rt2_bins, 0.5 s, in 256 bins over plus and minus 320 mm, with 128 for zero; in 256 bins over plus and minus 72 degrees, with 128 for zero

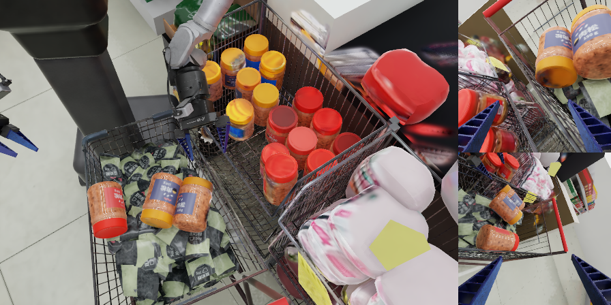R 317 -52 357, 45 83 -33, 57 1 82, 103. L 268 363 183, 91 12 -39, -8 -88 -47, 103. Camera 781 389 1142, -47 3 -88, 8 100 -1

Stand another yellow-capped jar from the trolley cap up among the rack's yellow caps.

0 128 128 128 128 128 128 0 125 116 125 132 129 118 0
